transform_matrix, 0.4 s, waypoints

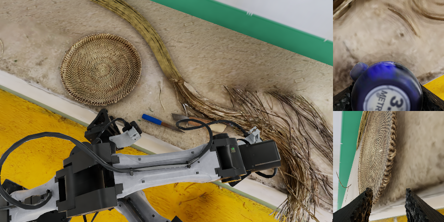R 302 252 24, 82 46 -33, -14 -40 -91, 36. L 325 -110 16, 26 -15 -95, -50 -86 0, 57. Camera 153 2 749, 30 13 -94, 40 -92 0
right matrix: 0.552 -0.141 0.822 0.302 -0.792 -0.399 0.463 0.252 0.262 -0.906 -0.332 0.024; gripper: 0.036
left matrix: 0.824 -0.505 0.258 0.325 -0.482 -0.863 -0.149 -0.110 0.298 -0.001 -0.955 0.016; gripper: 0.057

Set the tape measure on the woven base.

right matrix: 0.672 -0.077 0.737 0.251 -0.694 -0.415 0.589 0.213 0.260 -0.907 -0.332 0.039
left matrix: 0.823 -0.505 0.258 0.325 -0.482 -0.863 -0.150 -0.110 0.299 -0.001 -0.954 0.016; gripper: 0.017
